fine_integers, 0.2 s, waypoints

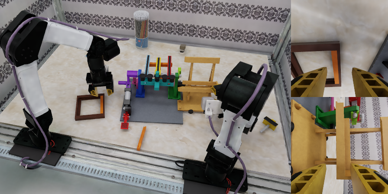R 291 -272 96, 75 62 -24, 29 3 96, 39. L 245 161 49, -1 -4 -100, 30 -95 3, 40. Camera -433 -181 755, 69 17 -70, 23 -97 -1
29147,-27180,9564,10851,18970,15932,3864,24508,16104,4915,30709,4774,-200,4040

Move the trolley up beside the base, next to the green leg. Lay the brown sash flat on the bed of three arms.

28022,-26776,9858,10676,19184,16042,3930,25669,14442,7491,29551,1860,-428,4054
